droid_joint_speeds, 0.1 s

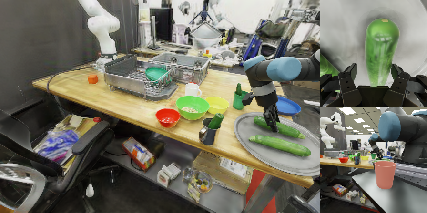R joints -205 -56 116 -126 -115 -44, 406 -161 37, -51 -23 -83, 42 -91 0, 62. Camera 181 519 454, 74 -39 -54, -46 -89 2

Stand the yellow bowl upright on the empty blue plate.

[0.00, -0.12, -0.01, 0.12, 0.00, 0.00, 0.27]
